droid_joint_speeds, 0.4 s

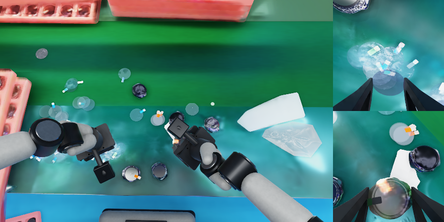R joints -35 67 -59 -116 44 27 -12, 415 -146 51, 36 49 -79, 80 -59 0, 52. L joints -79 32 -100 -89 -15 -9 -51, 395 89 52, 0 1 -100, -45 89 1, 39. Camera 257 -121 794, 32 2 -95, 1 -100 -2

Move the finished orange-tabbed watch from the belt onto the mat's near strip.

[0.02, 0.19, -0.09, -0.13, -0.06, -0.12, -0.02, 0.54, 0.01, 0.06, 0.02, 0.15, -0.12, -0.28, 0.08, 0.63]
